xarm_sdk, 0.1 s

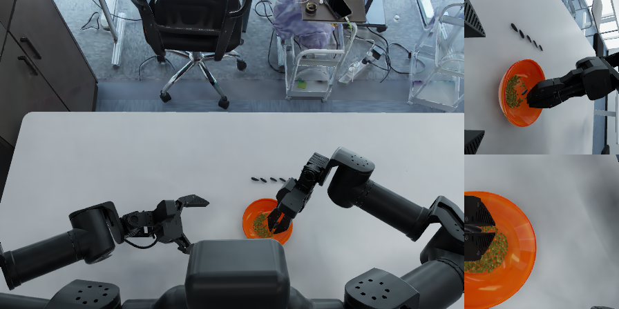R 269 -134 48, -40 29 -87, 58 81 0, 8. L 275 41 92, 17 -85 -50, -98 -19 0, 108. Camera 11 3 1150, 41 -1 -91, -2 -100 0
right.set_servo_cartesian([268.6, -134.0, 48.4, -179.9, -29.9, 144.2])
right.set_gripper_position(64)
left.set_servo_cartesian([274.9, 40.6, 91.8, -179.7, -60.0, -79.1])
left.set_gripper_position(850)

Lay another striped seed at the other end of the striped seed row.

right.set_servo_cartesian([267.9, -136.9, 70.1, -179.5, -29.3, 133.1])
right.set_gripper_position(18)
left.set_servo_cartesian([274.9, 40.6, 91.7, -179.7, -59.9, -79.0])
left.set_gripper_position(844)
